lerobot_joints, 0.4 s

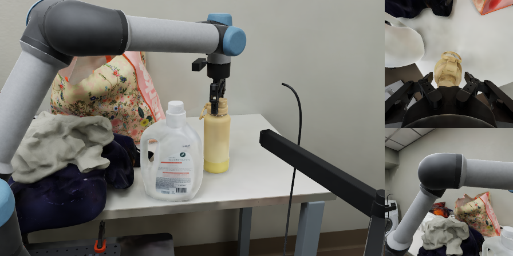R joints -233 -55 62 -98 -90 -127, 548 -505 226, 0 0 -100, 96 -28 0, 85. Camera -603 -396 611, 93 -2 -37, -2 -100 0
{"j1.pos": -233.0, "j2.pos": -54.8, "j3.pos": 62.4, "j4.pos": -97.7, "j5.pos": -89.9, "j6.pos": -126.8, "grip.pos": 100}

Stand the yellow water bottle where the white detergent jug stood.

{"j1.pos": -233.0, "j2.pos": -55.3, "j3.pos": 54.5, "j4.pos": -89.3, "j5.pos": -89.9, "j6.pos": -126.8, "grip.pos": 100}
